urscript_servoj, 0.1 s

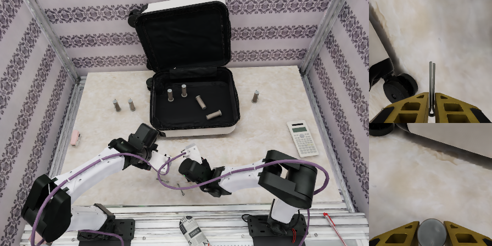R joints 64 95 38 10 31 28, 236 -6 48, 71 29 -64, 40 -91 3, 20. L joints -34 75 47 -38 -5 79, 245 140 94, 38 -16 -91, -83 38 -41, 3. Camera -174 -15 977, 54 3 -84, -2 -100 -4
servoj([1.1210, 1.6556, 0.6549, 0.1688, 0.5466, 0.4816]) # right
rq_move(201) # right
servoj([-0.5955, 1.3092, 0.8239, -0.6633, -0.0841, 1.3723]) # left
rq_move(246) # left

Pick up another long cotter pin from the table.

servoj([1.1303, 1.6653, 0.6339, 0.2230, 0.5337, 0.4838]) # right
rq_move(255) # right
rq_move(255) # left
